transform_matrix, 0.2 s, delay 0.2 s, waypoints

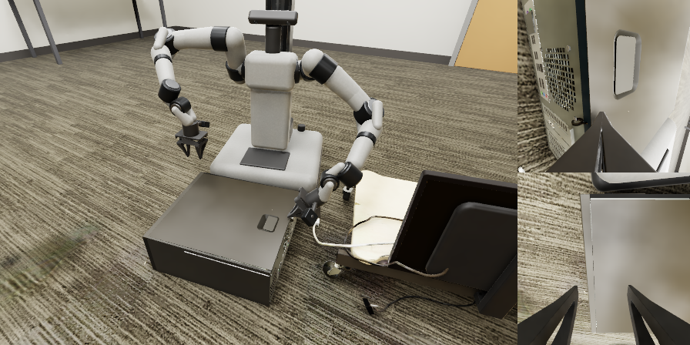R 303 -226 314, 1 0 -100, 7 100 0, 50. L 408 167 193, 12 -71 -70, -5 -70 71, 0. Camera 1143 247 871, -80 -21 -56, -25 97 0
right matrix: -0.998 0.067 0.006 0.303 0.067 0.998 -0.005 -0.226 -0.006 -0.005 -1.000 0.314; gripper: 0.050
left matrix: 0.991 -0.053 0.120 0.408 0.048 -0.705 -0.708 0.167 0.122 0.707 -0.696 0.193; gripper: 0.000

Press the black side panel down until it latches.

right matrix: -0.998 0.068 0.007 0.303 0.067 0.998 -0.005 -0.226 -0.007 -0.005 -1.000 0.314; gripper: 0.051
left matrix: 0.990 -0.051 0.128 0.406 0.058 -0.693 -0.719 0.163 0.126 0.719 -0.683 0.179
